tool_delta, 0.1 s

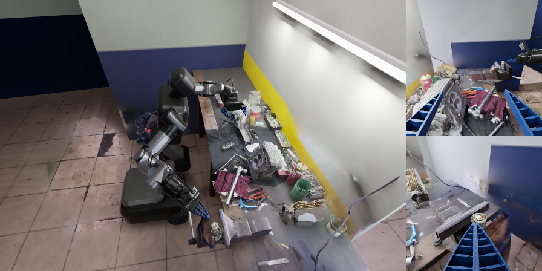R 17 866 386, 79 30 -53, -55 -2 -83, 0. L 202 748 942, 17 0 -99, -99 1 -17, 100. Camera 1060, 0 70 72, 100 0 0

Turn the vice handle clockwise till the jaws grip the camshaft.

R503504491499501500500 L500500500500500500501
